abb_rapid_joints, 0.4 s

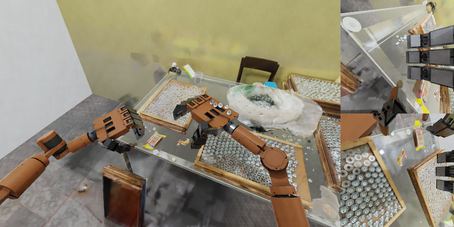R joints 112 -93 -92 -93 57 41 -55, 529 -100 118, -14 5 -99, -96 24 15, 114, tips -129 -30 147, -225 -161 108, -202 -193 106, -176 -221 96. L joints -120 -62 -60 60 27 62 124, 584 175 20, 13 -14 -98, 94 -30 17, 35, tips -134 62 126, -131 104 125, -107 130 126, -81 152 113. Torso joints 470. Base. Camera 85 2 649, 74 0 -67, -1 -100 0
T_ROB_R: MoveAbsJ [111.5,-93.3,-92.1,-92.6,57.1,41.2,-55.3], vmax, fine, tool0;
T_ROB_R: g_MoveTo 114.0;
T_ROB_R: Set_thumb [-128.9,-29.6,147.5];
T_ROB_R: Set_index [-225.4,-160.7,108.0];
T_ROB_R: Set_middle [-202.1,-193.0,105.7];
T_ROB_R: Set_ring [-175.6,-220.6,95.7];
T_ROB_L: MoveAbsJ [-119.5,-62.1,-60.2,59.8,27.1,62.5,123.9], vmax, fine, tool0;
T_ROB_L: g_MoveTo 35.4;
T_ROB_L: Set_thumb [-134.3,62.5,126.1];
T_ROB_L: Set_index [-131.4,103.9,125.2];
T_ROB_L: Set_middle [-107.1,130.2,125.6];
T_ROB_L: Set_ring [-81.0,152.3,113.4];
Set_torso [469.5];
Set_base [0.0,0.0,0.0];

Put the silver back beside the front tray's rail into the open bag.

T_ROB_R: MoveAbsJ [113.2,-93.6,-90.2,-91.6,55.2,41.2,-54.1], vmax, fine, tool0;
T_ROB_R: Set_thumb [-129.1,-29.6,147.4];
T_ROB_R: Set_index [-225.5,-160.7,107.5];
T_ROB_R: Set_middle [-202.5,-193.2,105.4];
T_ROB_R: Set_ring [-175.1,-220.2,96.2];
T_ROB_L: g_MoveTo 34.5;
T_ROB_L: Set_thumb [-134.5,62.4,126.2];
T_ROB_L: Set_index [-131.7,104.2,125.3];
T_ROB_L: Set_middle [-107.3,130.5,125.7];
T_ROB_L: Set_ring [-81.3,152.6,113.5];
Set_base [-0.1,0.2,0.0];
